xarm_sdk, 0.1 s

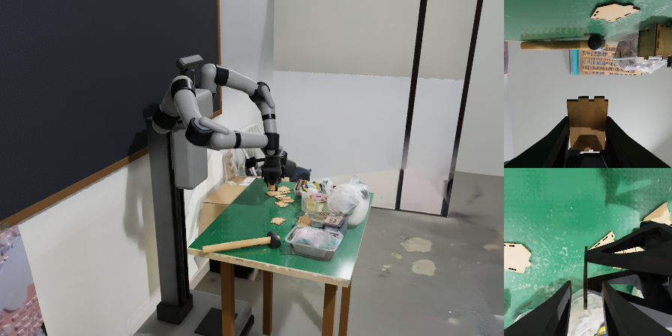R 361 -1 147, -7 30 -95, -23 92 31, 26. L 353 15 122, 23 -92 -31, 97 24 0, 30. Camera 873 -1652 832, -32 88 -34, 94 34 0
right.set_servo_cartesian([360.5, -1.4, 146.6, 162.0, 0.3, -166.1])
right.set_gripper_position(246)
left.set_servo_cartesian([352.9, 15.5, 121.6, -179.8, 71.7, 104.3])
left.set_gripper_position(281)

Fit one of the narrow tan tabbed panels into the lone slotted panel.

right.set_servo_cartesian([359.6, -1.4, 146.5, 161.9, -0.1, -166.1])
right.set_gripper_position(0)
left.set_servo_cartesian([352.8, 15.5, 121.4, -179.7, 71.7, 104.4])
left.set_gripper_position(180)
